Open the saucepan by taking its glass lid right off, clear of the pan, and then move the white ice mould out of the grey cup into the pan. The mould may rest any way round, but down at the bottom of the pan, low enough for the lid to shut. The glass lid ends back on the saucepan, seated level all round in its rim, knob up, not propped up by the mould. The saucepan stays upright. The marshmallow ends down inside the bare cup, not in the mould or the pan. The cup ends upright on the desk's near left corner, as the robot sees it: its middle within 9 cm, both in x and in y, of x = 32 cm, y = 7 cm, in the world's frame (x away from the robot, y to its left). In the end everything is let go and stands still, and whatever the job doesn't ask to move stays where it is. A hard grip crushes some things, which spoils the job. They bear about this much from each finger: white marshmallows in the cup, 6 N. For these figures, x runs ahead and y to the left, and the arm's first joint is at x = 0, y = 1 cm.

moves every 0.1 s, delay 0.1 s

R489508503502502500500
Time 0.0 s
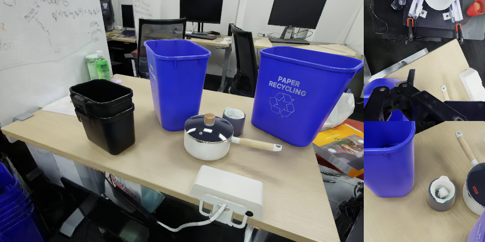C533 R619506358501593464426477437089e656442271

R478515506504503500500
R461527510506505500490
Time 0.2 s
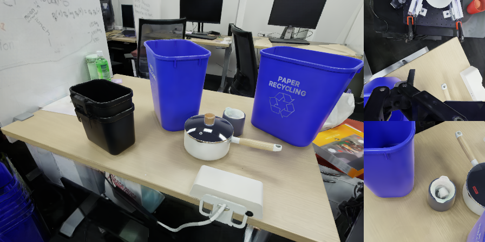C533 R617508358501594466425478438089e656442271

R452533513507506500490
R447537516508507501485
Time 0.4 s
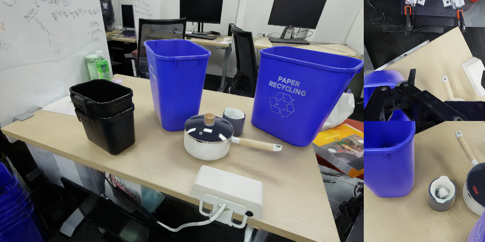C533 R608513361500595470423481440083e654441272

R447537516508507501493
R447536515509507501487
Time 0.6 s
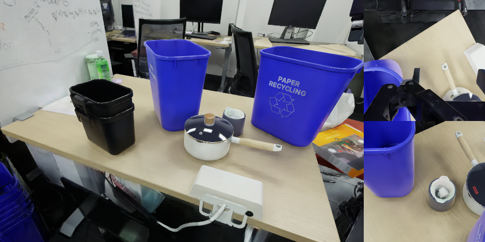C533 R597521364498597476420484443075e651441274

R446536515509507500493
R445536515508508500490
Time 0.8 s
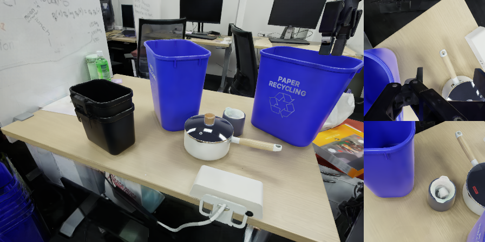C533 R586529367497598483417488446067e647440278

R446536516508507500500
R446535517508507501500
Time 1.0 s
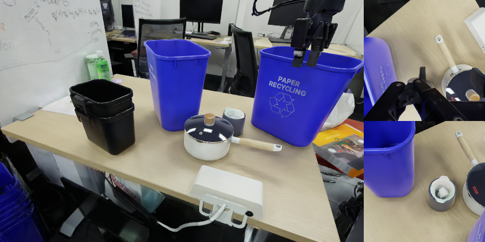C533 R574537370496599489414491450062e642440282

R445534516508507501500
R446533517507506500500
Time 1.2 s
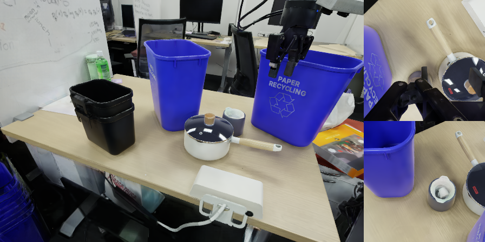C533 R563544374495600495411493454060e636441287

R446533518507506500500
R445533518507506500500
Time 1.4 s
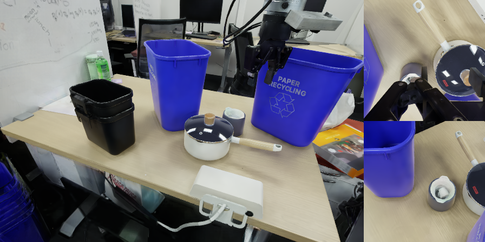C533 R551551377495600500410495458060e628443293

R446533517508506500500
R450534515507506500500
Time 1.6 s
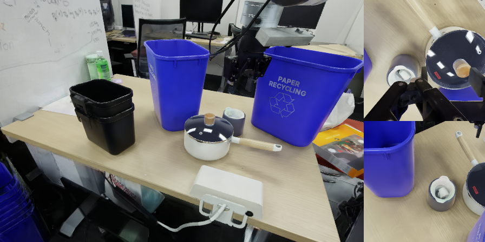C533 R540559380495600505408497462060e620446299

R455536514506505500500
R473533511504503500500
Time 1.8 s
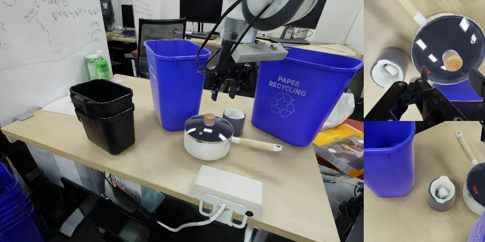C533 R530566383495599510406499465060e612450304

R487529507
R498513503
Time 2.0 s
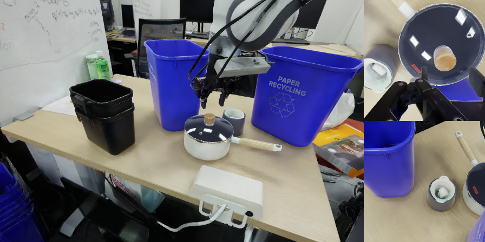C533 R525574385495599512406500467060e607454307

hold
R500497500
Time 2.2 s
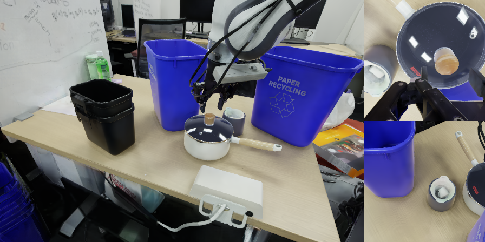C533 R524576385495599513406500467060e606455308

hold
hold
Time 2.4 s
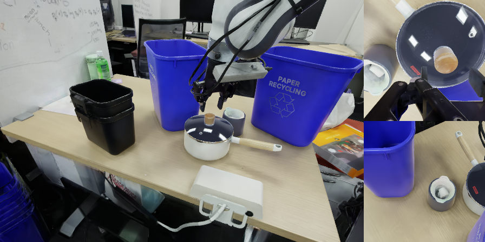C533 R524576385495599513406499467060e606455308

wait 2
R500512500
R500525499
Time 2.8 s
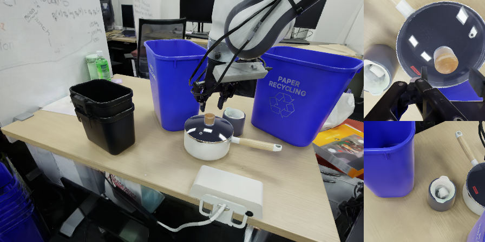C533 R524576385495599513406500467060e605455308

R498530500
R498525502
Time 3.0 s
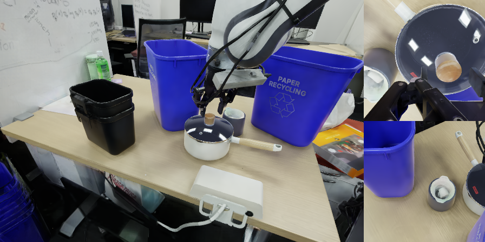C533 R525582385495599513406500467060e604457309

R499509502501501500462
R499501501500501500462
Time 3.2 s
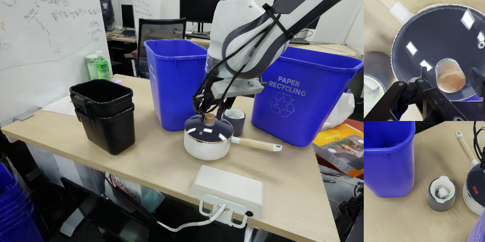C533 R524586385495599513406500467059e602459311

R499499500500500500465
R500500500500500500474
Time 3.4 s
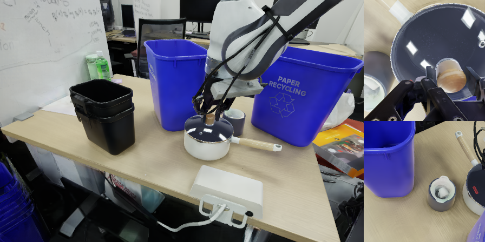C533 R524586385496599513405500468043e602459311

R500500500500500500484
R500500500500500500485
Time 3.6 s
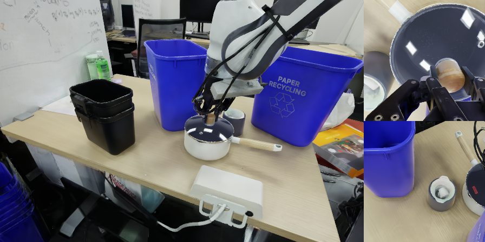C533 R524586385496599513405500468037e602459311

R500500500500500500485
R500487500500500500485
R500473500
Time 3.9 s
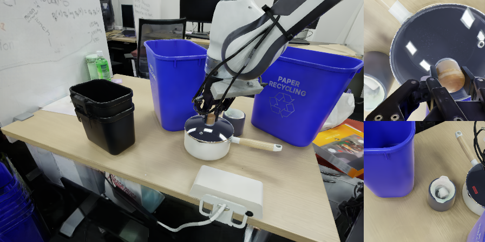C533 R524586385496599513405500468037e602458310

R503468482
R506474463
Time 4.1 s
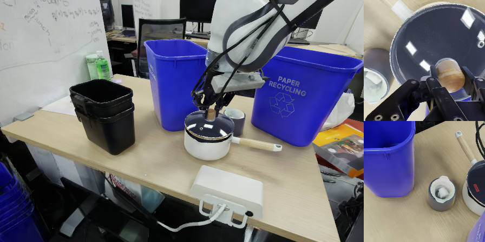C533 R524580384496599513405500468037e604456308

R508495444
R509505441
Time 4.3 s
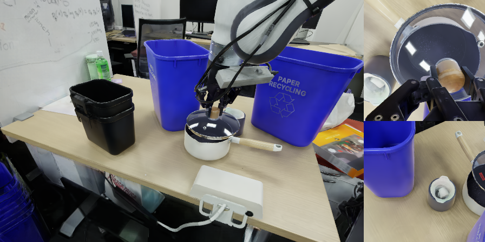C533 R526576375496599513405500468037e608452303

R510509440
R509505440
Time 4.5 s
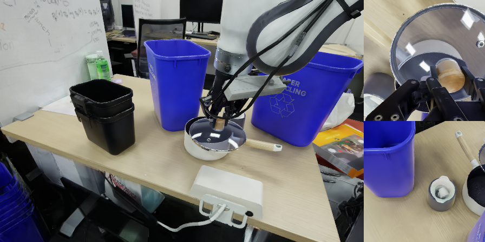C533 R528578362496599513405501468037e611449298

R509500440
R509499441
